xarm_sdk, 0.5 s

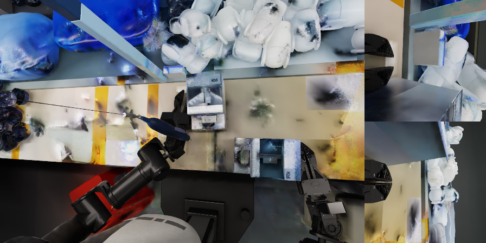R 281 -417 27, 96 17 -22, 16 -98 -7, 0. L 489 9 11, 91 -4 -42, -2 -100 5, 17. Camera 309 -210 849, 7 27 -96, 2 -96 -27
right.set_servo_cartesian([280.9, -416.8, 27.0, -162.0, -76.3, -8.2])
right.set_gripper_position(0)
left.set_servo_cartesian([488.7, 8.7, 10.7, 173.0, -65.1, 5.0])
left.set_gripper_position(155)

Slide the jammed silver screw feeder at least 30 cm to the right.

right.set_servo_cartesian([280.9, -417.0, 27.0, -162.0, -76.4, -8.2])
left.set_servo_cartesian([497.6, -79.3, 22.1, 168.8, -61.4, 2.1])
left.set_gripper_position(169)
